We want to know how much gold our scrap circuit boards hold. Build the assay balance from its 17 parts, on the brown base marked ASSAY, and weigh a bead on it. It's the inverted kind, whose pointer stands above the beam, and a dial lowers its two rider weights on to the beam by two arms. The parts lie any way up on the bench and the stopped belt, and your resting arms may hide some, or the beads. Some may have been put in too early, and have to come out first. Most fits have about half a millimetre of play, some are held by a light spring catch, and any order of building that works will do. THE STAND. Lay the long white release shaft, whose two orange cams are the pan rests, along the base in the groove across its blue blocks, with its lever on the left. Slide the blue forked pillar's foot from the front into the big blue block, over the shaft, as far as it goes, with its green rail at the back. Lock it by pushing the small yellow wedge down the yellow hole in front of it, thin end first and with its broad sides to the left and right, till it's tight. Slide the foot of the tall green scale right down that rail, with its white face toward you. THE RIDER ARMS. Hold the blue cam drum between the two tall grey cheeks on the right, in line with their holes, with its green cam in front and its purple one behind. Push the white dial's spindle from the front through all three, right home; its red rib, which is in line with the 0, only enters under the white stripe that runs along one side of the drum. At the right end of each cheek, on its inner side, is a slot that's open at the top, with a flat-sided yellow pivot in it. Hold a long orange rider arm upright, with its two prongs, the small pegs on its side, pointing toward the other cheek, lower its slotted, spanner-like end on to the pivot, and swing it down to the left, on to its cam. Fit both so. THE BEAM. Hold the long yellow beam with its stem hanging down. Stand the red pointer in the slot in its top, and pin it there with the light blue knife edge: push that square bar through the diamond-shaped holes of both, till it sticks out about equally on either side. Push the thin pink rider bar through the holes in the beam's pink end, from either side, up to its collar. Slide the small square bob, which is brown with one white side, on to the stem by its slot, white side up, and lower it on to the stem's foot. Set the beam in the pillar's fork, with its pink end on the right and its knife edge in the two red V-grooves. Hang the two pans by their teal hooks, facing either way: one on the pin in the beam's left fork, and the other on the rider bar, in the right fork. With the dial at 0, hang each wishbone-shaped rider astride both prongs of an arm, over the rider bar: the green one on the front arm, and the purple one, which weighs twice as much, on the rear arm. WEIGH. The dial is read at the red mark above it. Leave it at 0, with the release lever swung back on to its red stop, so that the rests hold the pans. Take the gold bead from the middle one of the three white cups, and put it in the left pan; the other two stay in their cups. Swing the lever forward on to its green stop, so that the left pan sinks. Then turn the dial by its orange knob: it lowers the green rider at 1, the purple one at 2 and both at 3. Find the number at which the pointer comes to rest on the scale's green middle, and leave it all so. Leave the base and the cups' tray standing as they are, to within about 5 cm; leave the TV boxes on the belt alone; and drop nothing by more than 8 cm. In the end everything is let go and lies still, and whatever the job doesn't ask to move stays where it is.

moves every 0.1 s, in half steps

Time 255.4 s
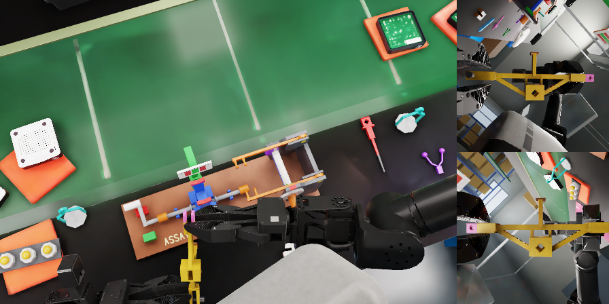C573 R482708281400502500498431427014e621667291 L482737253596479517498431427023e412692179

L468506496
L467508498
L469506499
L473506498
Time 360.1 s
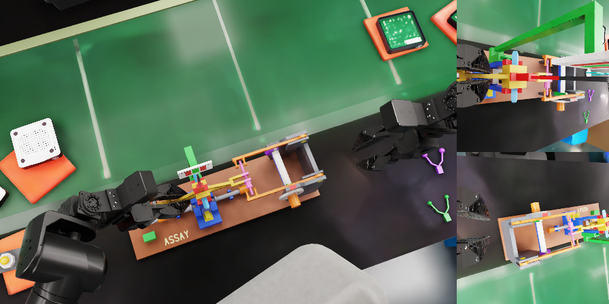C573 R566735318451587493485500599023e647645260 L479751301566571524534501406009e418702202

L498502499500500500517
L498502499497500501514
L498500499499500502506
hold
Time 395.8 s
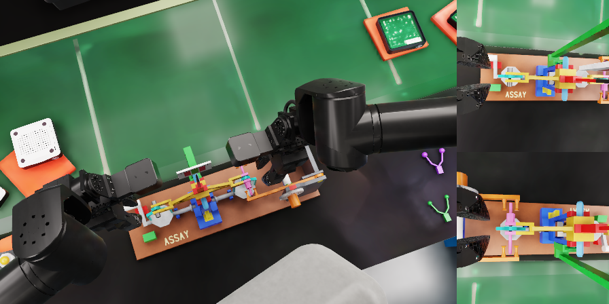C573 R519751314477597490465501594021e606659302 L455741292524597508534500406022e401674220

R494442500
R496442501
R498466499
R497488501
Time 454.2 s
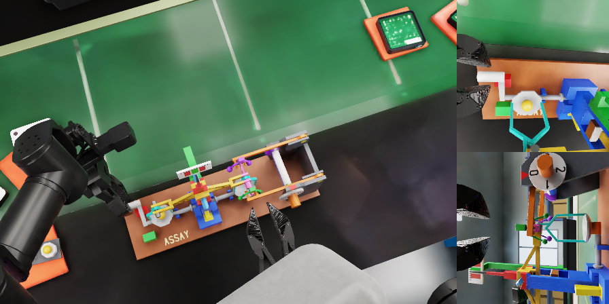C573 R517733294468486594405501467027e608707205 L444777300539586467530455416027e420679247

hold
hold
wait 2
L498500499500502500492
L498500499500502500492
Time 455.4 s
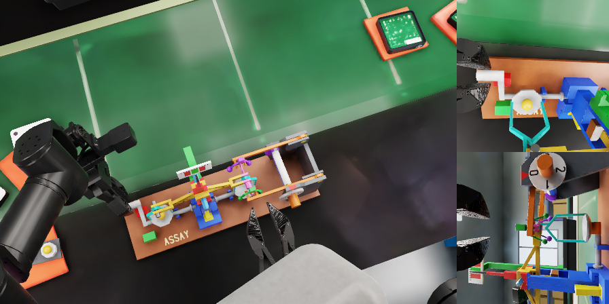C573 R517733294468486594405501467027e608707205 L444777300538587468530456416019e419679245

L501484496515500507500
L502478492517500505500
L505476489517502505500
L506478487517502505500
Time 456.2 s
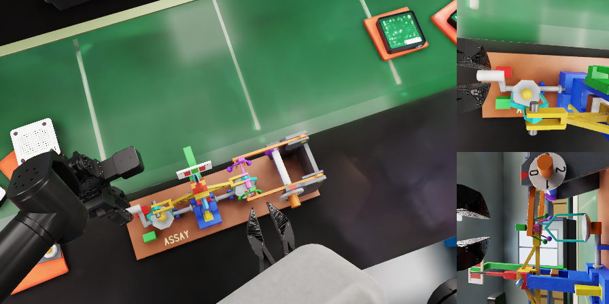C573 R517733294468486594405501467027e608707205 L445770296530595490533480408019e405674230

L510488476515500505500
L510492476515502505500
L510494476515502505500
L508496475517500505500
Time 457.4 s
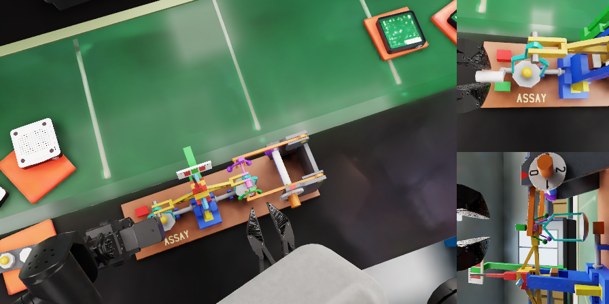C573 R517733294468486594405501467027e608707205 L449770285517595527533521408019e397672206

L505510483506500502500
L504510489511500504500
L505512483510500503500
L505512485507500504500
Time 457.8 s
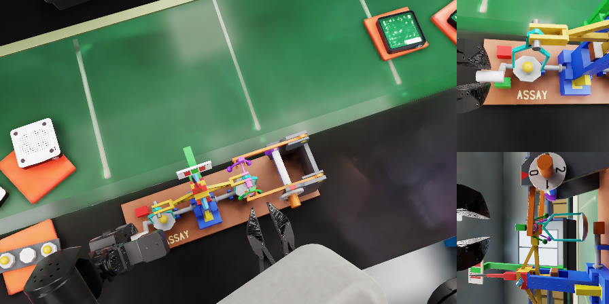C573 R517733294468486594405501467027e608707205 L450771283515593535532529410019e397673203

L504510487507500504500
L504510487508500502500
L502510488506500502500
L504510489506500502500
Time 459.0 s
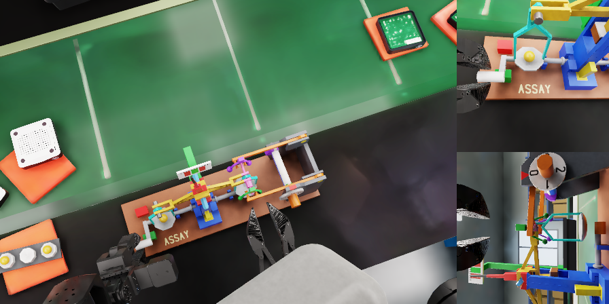C573 R517733294468486594405501467027e608707205 L451776280510588547530543415019e398675198

L504510495504500501500
L503508497506500502500
L502510494506500502500
L503508497
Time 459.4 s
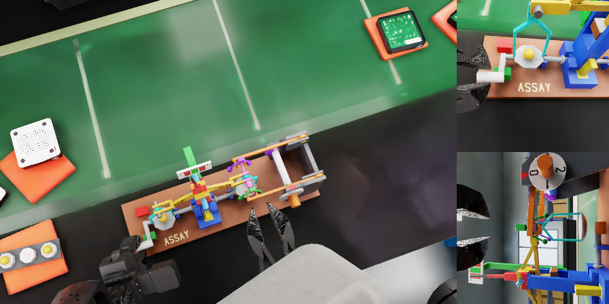C573 R517733294468486594405501467027e608707205 L451777280509586551530546416019e398676197

L501506496
hold
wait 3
L501500498500500500507
L500500500500500500507
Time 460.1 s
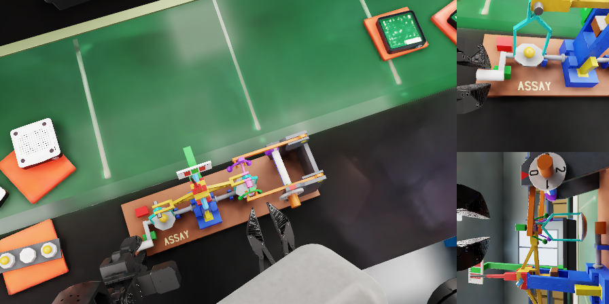C573 R517733294468486594405501467027e608707205 L451778279509586551529546417022e399676197

L500500500500500500506
hold
hold
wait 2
L501496498
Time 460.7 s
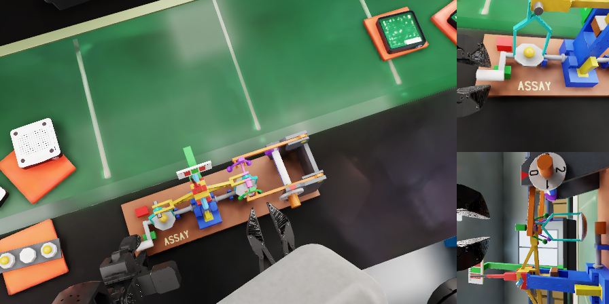C573 R517733294468486594405501467027e608707205 L451777279509586551529546416026e398676197

L499492496
L498488493
L498488493
L494462479
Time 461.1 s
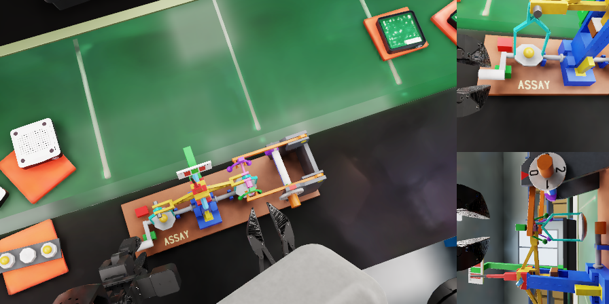C573 R517733294468486594405501467027e608707205 L451776278509586551529546416026e398675196

L490436464
L492454479
L497484497
hold
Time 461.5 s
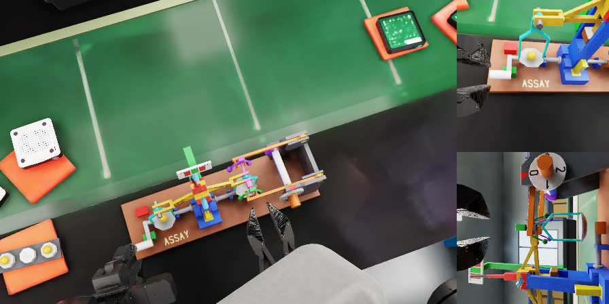C573 R517733294468486594405501467027e608707205 L450768274509586551529546416026e396669192

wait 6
R498502499501498498500e504498501
R490506493504494489500e504496499
R480512483507490477500e506494495
R474520475513488466500e507492492
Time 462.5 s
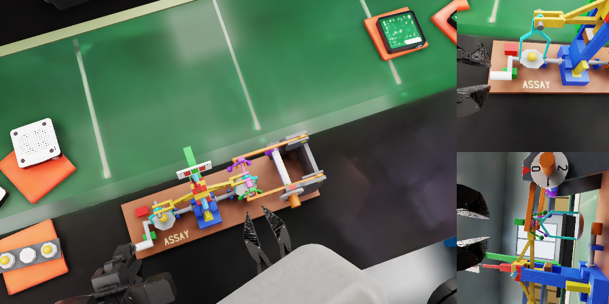C573 R514734292463487592407510464027e608706205 L450768274509586551529546416026e396669192

R473530471515486457500e507492492
R476538470518486449500e509490490
R485544472522488444500e510488488
R496550478525488441500e510488488
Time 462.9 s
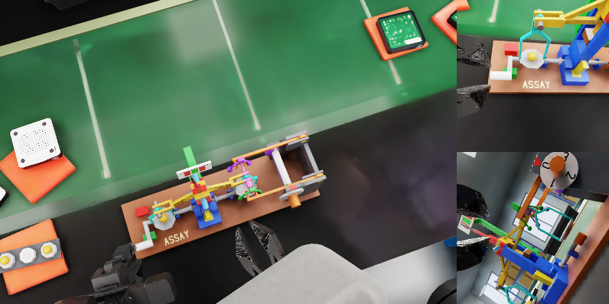C573 R509744285448492585426553459027e611704203 L450768274509586551529546417026e396669192

R510554486526492437500e512486487
R528550496526496435500e514484488
R541538504528498435500e514482488
R552526514530502438500e514484488
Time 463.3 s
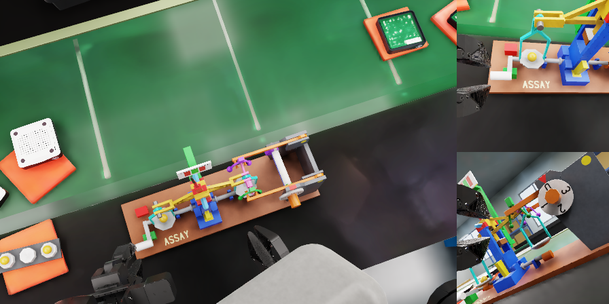C573 R515753285444501583463589473027e613701200 L450768274509586551529546417026e396669192

R557514520530506442500e512486489
R560500523530508449500e509486490
R557488524528508456500e509486490
R552480522526508464500e509488492
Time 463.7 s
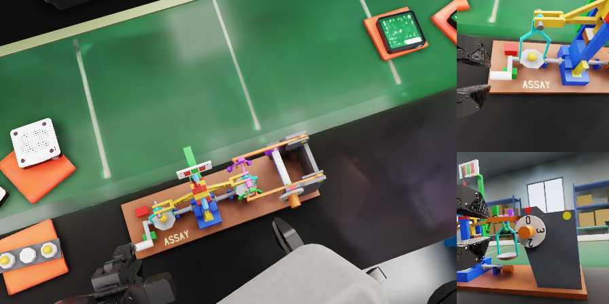C573 R527753290449502586497600496027e615698198 L450768274509586551529546417026e396669192

R544476520522508471500e508490494
R533478514515506479500e506492495
R519486508510504488500e503496497
R508496502504502495500e501500498
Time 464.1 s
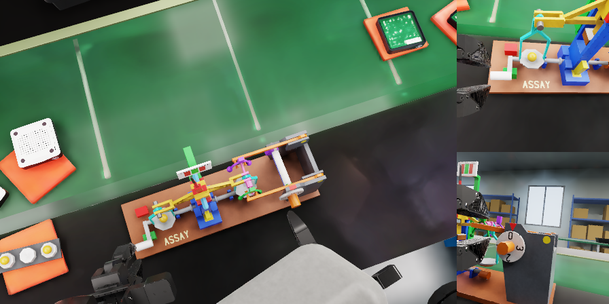C573 R533749293453499588510599506027e616697197 L450768274509586551529546417026e396669192

hold
hold
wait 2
R499510497500500494500e497504501
R499536497501500477500e493512510
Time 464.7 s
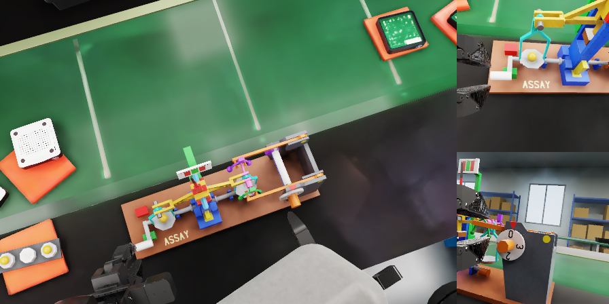C573 R533751292453502588515599506027e616697198 L450768274509586551529546417026e396669192

R502562501504502459500e487524521
R507568504510504449500e482532532
R511552505515506446500e479536540
R514524509522508450500e480536544
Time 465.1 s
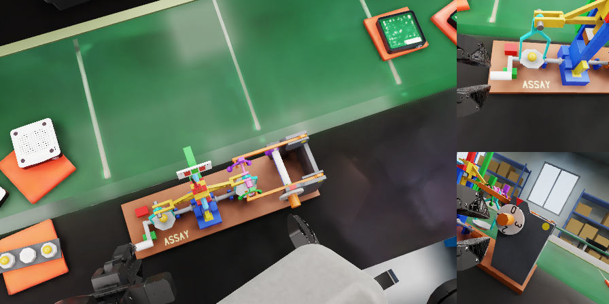C573 R537762294461511591551585512027e613703204 L450768274509586551529546417026e396669192

R510494507528508458500e480534544
R506474506528506471500e481528540
R501470503524504482500e486522533
R500478500516502490500e491514522
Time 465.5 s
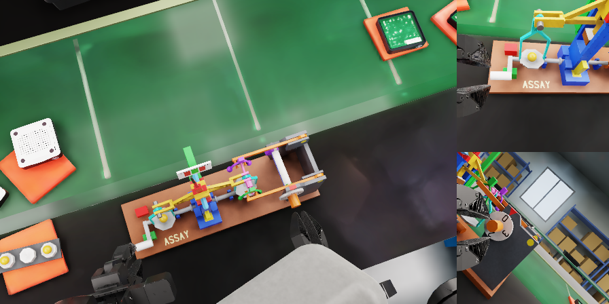C573 R539757294467502594567571522027e609708211 L450768274509586551529546417026e396669192

R498494499505500497500e497506510
R499500502
R501500503
hold
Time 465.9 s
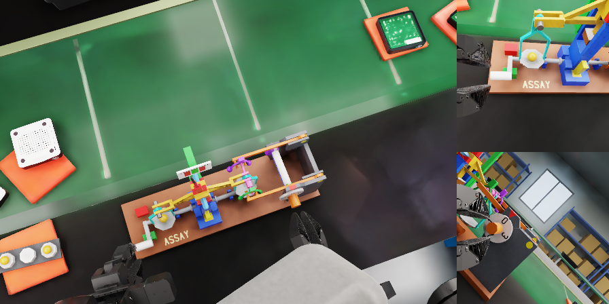C573 R539757294467500594568570523027e609709212 L450768274509586551529546417026e396669192

hold
R498500508503500499509
R496500513502500501509
R495498515500500500507
R494500513
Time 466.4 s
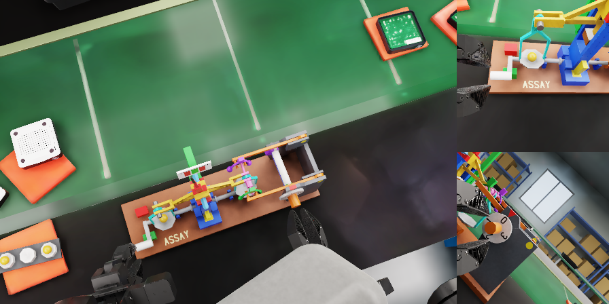C573 R538757296467500594568570524035e609709213 L450768274509586551529546417026e396669192

R496498513e495498488
R498498512e494498486
R503498509
R500500508
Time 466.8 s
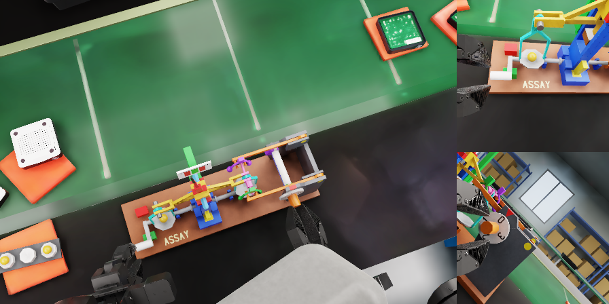C573 R537757298467500594568569524036e608709212 L450768274509586551529546417026e396669192

R497500510
R496498511
R496498511
R496498511
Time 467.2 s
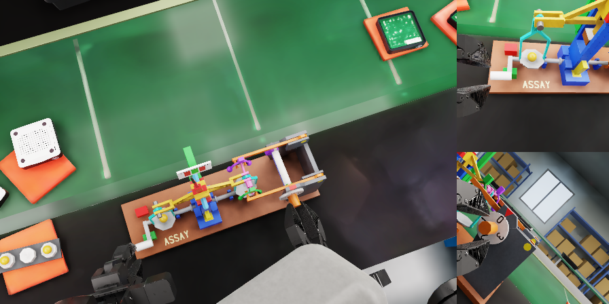C573 R537757300467500594568569524036e608709212 L450768274509586551529546417026e396669192

R496498511
R498500508e494500492
R498500508e494500492
R500500508
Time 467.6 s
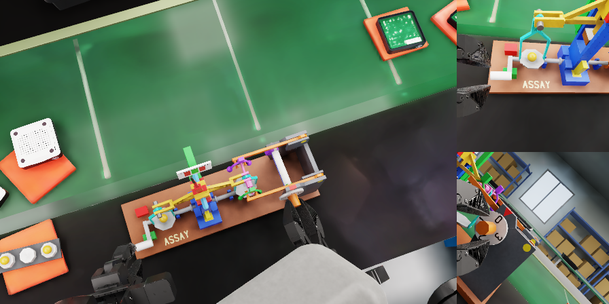C573 R536757301467500594568569524036e607710212 L450768274509586551529546416026e396669192

R500498506
R499498504
hold
hold
hold
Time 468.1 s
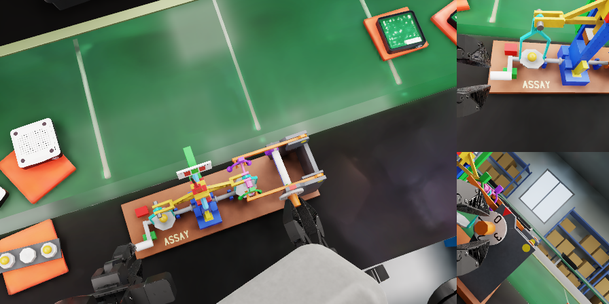C573 R536756302467500594568569524036e607710212 L450768274509586551529546416026e396669192

R499500502500500500472
R500500500500500500472
R500500500500500500480
R500500500500500500489
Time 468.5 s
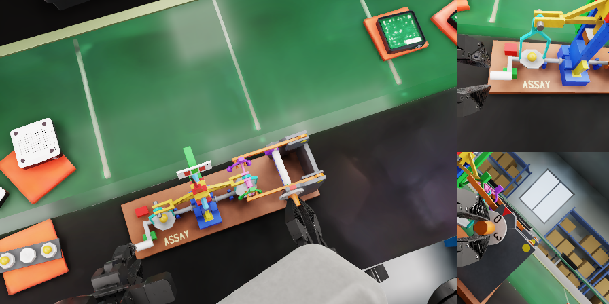C573 R536756302467500594568569524020e607710212 L450768274509586551529546417026e396669192

R500500500500500500489
R500500500500500500489
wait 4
R500500500495500515490
R500500500491500531490
R500500500487500534490
R500500500487500534490
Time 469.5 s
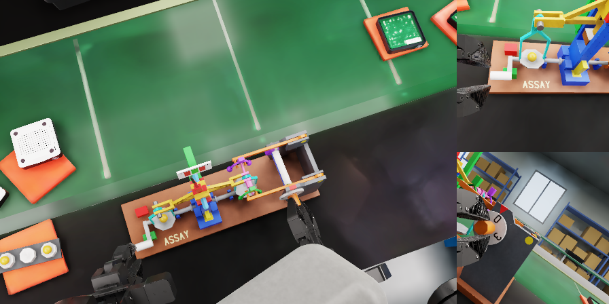C573 R536757302467499594552583519020e608709213 L450768274509586551529546417026e396669192

R500500500487500536490
R500500500487500536490
R500500500487500536490
R500500500487498534490
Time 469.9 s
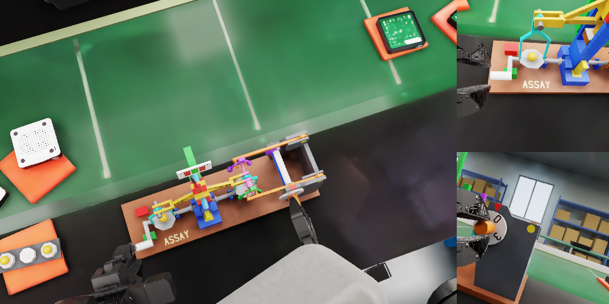C573 R536757302467499594528595511020e610708212 L450768274509586551529546417026e396669192

R500500500487498534490
R500500500487500536490
R500500500487500536490
R500500500487500534490
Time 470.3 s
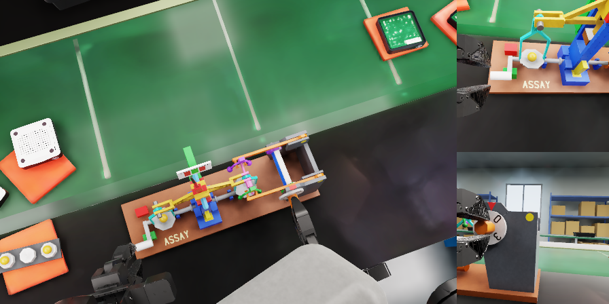C573 R536756302467499594505600503020e613706211 L450768274509586551529546417026e396669192

R500500500487500534490
R500500500487500536490
R500500500487498536490
R500500500487498534490
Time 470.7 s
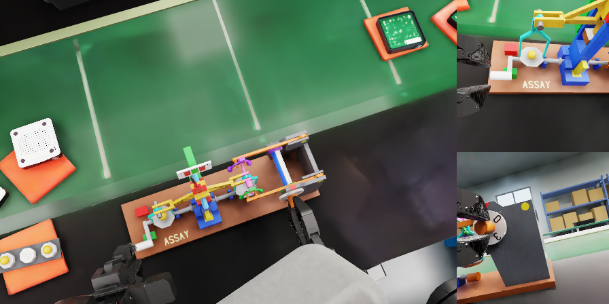C573 R536756302467499594476597492020e616704210 L450768274509586551529546417026e396669192

R500500500487500534490
R500500500487500534490
R500500500487500534490
R500500500487498534490
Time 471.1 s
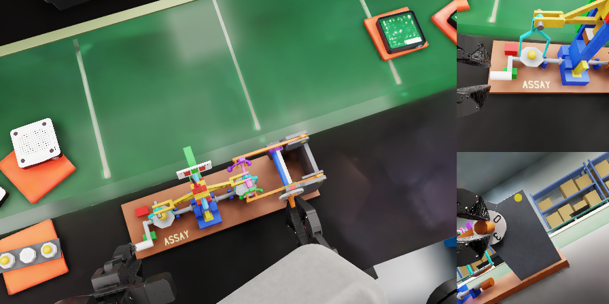C573 R536756302467500595452586484020e617703211 L450768274509586551529546417026e396669192

R500500500487498534490
R500500500489500534490
R500500500494500519490
hold
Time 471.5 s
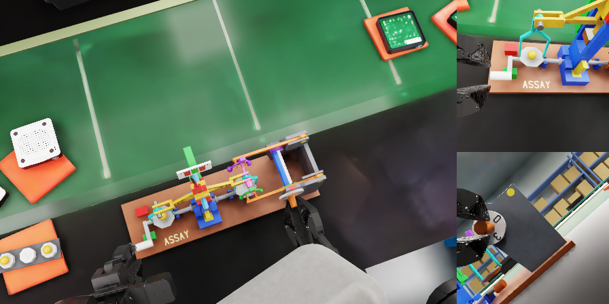C573 R536756302467499595437575479020e618703212 L450768274509586551529546417026e396669192

hold
hold
R500500500500500500517
R500500500500500500517
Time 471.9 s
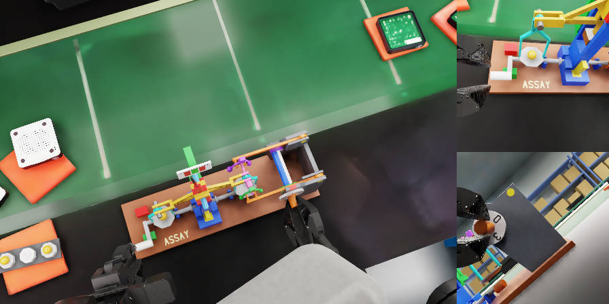C573 R536756302467499595437575479026e618703212 L450768274509586551529546417026e396669192

R500500500500500500514
R500500500500500500506
hold
hold
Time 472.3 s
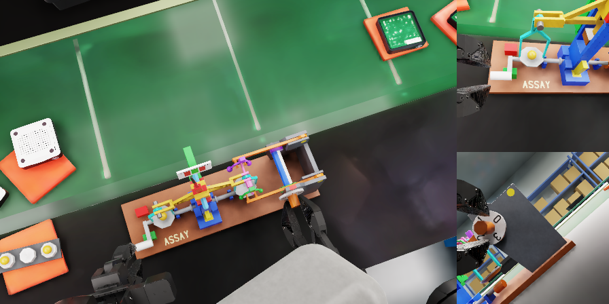C573 R536756302467499595437575479036e618703212 L450768274509586551529546417026e396669192

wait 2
R500500500515500459500
R500500500528500415500
R495496496533500408500
R493498496532500409500
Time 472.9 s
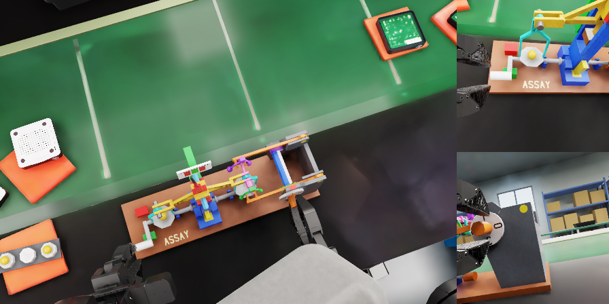C573 R537756302467499594482598495036e616704210 L450768274509586551529546417026e396669192

R493502496533500406500
R491502495533500406500
R489504495533498406500
R491504495534498404500
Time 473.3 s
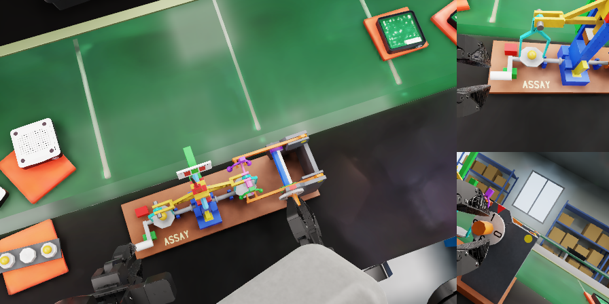C573 R536756302467500594550585518036e609709214 L450768274509586551529546417026e396669192

R497504497521500439500
R505504497511502470500
R505506497502502494500
R501504498
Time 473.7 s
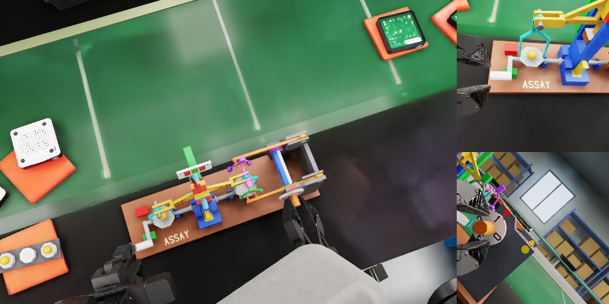C573 R536756302467499594570567525036e607710214 L450768274509586551529546416026e396669192

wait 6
R503500499
R503500499503500499500
R500500500503500499472
R497500501501500498472
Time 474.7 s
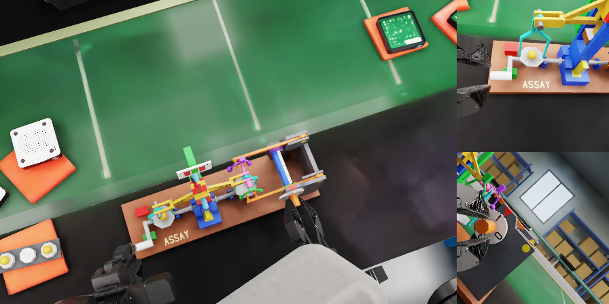C573 R536757302467499594570567525029e607710214 L450768274509586551529546417026e396669192

R499498502500500500480
R501498503500500500489
R501498503502500501489
R499498502503500499489
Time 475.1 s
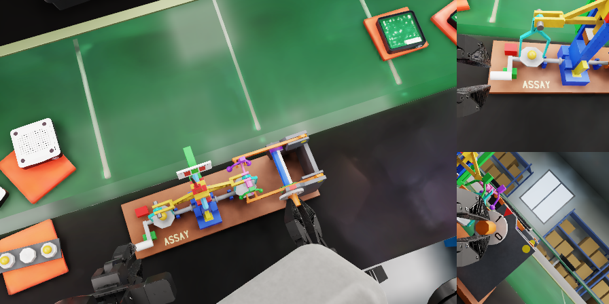C573 R536757302467499594570566525020e607710214 L450768274509586551529546417026e396669192

hold
hold
hold
hold
R501498503495500515490
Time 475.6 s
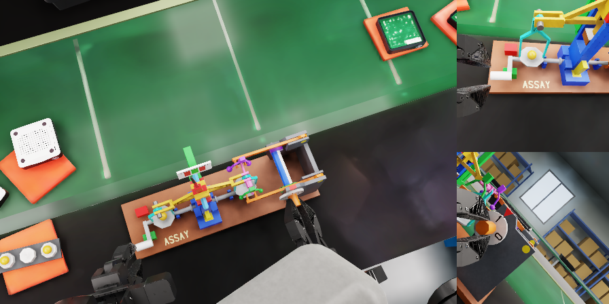C573 R536757302467499594569568525020e607710214 L450768274509586551529546417026e396669192

R502498501491500531490
R499498502488500532490
R499498502488500532490
R499500502489500534490
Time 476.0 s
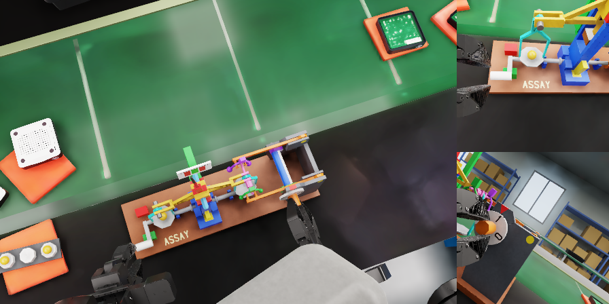C573 R536757302467499594553583519020e608710215 L450768274509586551529546417026e396669192

R499500502489500534490
R501498503488500532490e512490487
R501500503488500532490
R502500501487500534490
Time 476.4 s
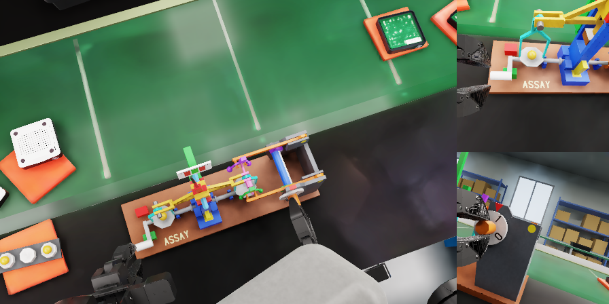C573 R536757302467499594527596511020e610708213 L450768274509586551529546417026e396669192

R502500501487500534490
R501500503488500532490
R501500503488500532490
R502500501487500534490
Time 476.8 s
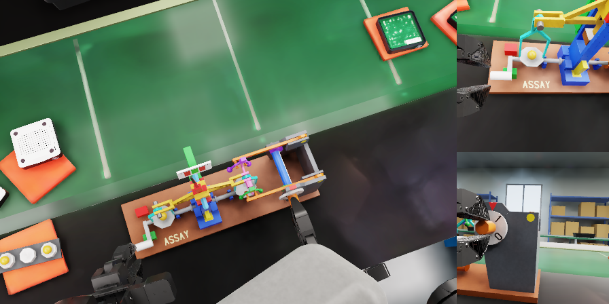C573 R536756302467499595502600502020e613706212 L450768274509586551529546417026e396669192

R502500501487500534490
R501500503488500532490
R501500503488500532490
R502502501488500532490
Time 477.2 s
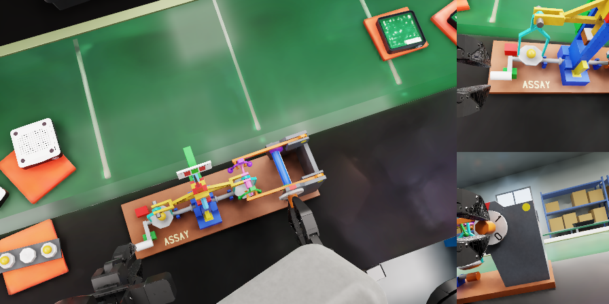C573 R536756302468499595477597493020e616705211 L450768274509586551529546417026e396669192

R502502501488500532490
R501502503488498532490
R501502503488498532490
R502502501488500532490
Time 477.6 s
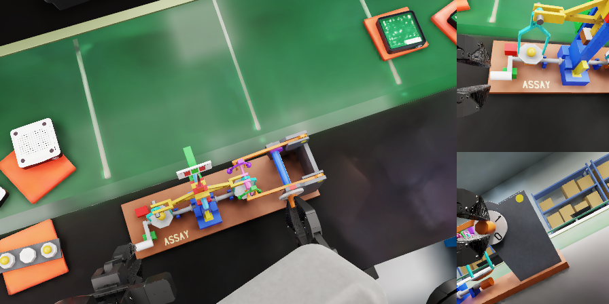C573 R536756302467499594456589486020e618703212 L450768274509586551529546417026e396669192

R502502501488500532490
R502502501488500532490
R502502501488500532490
R502502501495500517490
